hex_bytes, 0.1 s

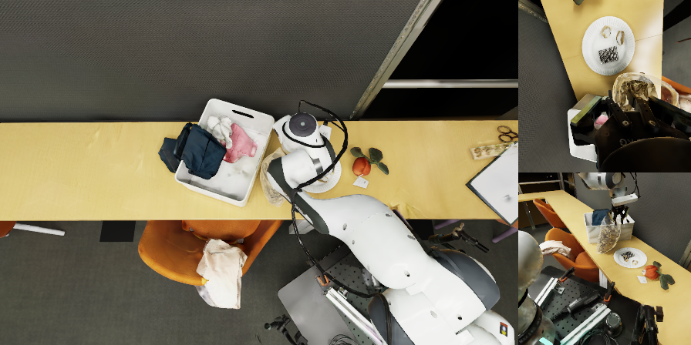R 111 968 363, 3 99 12, -20 12 -97, 40. Camera 1182, -1 95 30, 100 1 0

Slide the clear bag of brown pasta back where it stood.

80080080080080080096C
